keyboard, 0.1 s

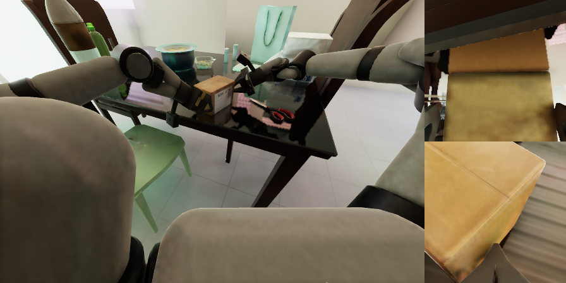R 74 249 540, -85 52 13, 8 -13 99, 0. L -40 253 438, 50 69 53, -72 -2 69, 90. Base. Camera 292, 0 72 70, 100 0 0

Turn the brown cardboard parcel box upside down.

R> d3 r3 w2 L> a3 s8 k1
